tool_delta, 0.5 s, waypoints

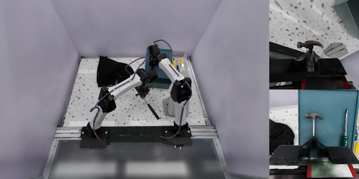R 151 786 690, 6 71 70, 100 0 -9, 15. L 59 819 404, -6 99 12, 85 -1 52, 12. Camera 964, 0 87 49, 100 0 0

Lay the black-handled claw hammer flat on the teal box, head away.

R502506500500501501485 L500500500500500500488
